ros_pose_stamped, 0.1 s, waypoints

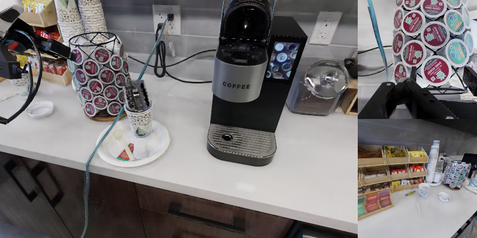R 533 -91 256, 77 -11 -63, 13 99 -1, 66. Camera 68 -574 471, 76 24 -60, 30 -95 -1
pose: {position: {x: 0.5333, y: -0.0907, z: 0.2561}, orientation: {x: 0.059, y: 0.902, z: -0.032, w: 0.427}}
gripper: {position: 0.0663}

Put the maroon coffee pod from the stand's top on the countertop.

pose: {position: {x: 0.5575, y: -0.0932, z: 0.2482}, orientation: {x: 0.059, y: 0.903, z: -0.029, w: 0.426}}
gripper: {position: 0.0658}
